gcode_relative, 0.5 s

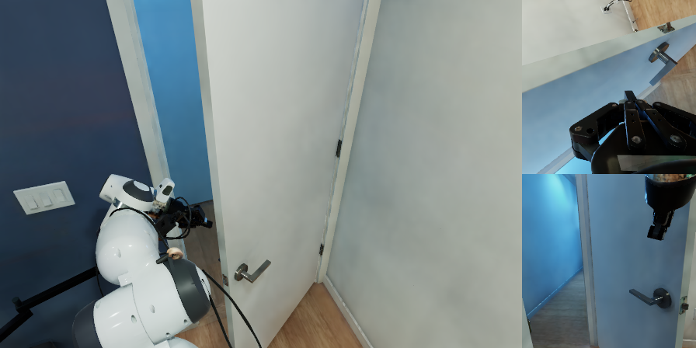R 384 302 1149, 55 -57 -61, -18 63 -76, 1. Camera -164 -256 1923, 68 43 -59, 54 -84 0

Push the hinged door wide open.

G91 G1 X9.8 Y-56.5 Z-0.4 A-0.5 B0.4 C-1.2 S0.4
